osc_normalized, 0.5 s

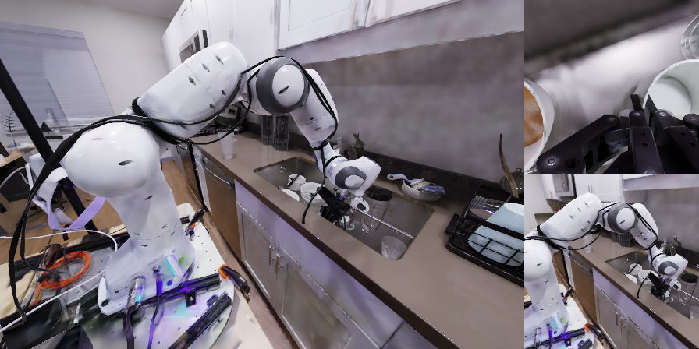R 563 -136 -137, -32 22 -92, 38 92 9, 6. Camera 29 -416 412, 53 72 -45, 80 -60 -1

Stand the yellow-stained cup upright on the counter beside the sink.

[0.055, 0.014, 0.551, 0.000, -0.002, -0.007, 1.00]
